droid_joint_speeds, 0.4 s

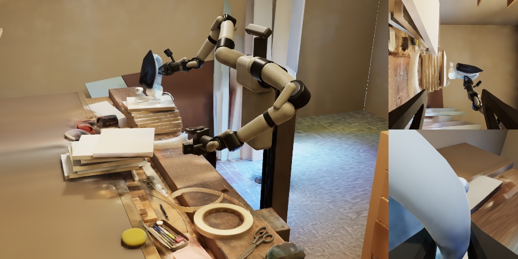R joints -27 126 -69 -109 117 -39 -7, 277 -668 379, 79 -56 -27, -58 -82 0, 28. L joints -26 84 -56 -118 126 28 -42, 367 121 272, 43 -90 0, 1 0 100, 59. Camera 905 1704 913, -32 -88 -34, -94 34 0

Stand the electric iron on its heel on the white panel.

[-0.03, 0.11, 0.15, -0.40, -0.20, 0.03, 0.41, 1.00, 0.00, 0.00, 0.00, 0.00, 0.00, 0.00, 0.00, 0.34]
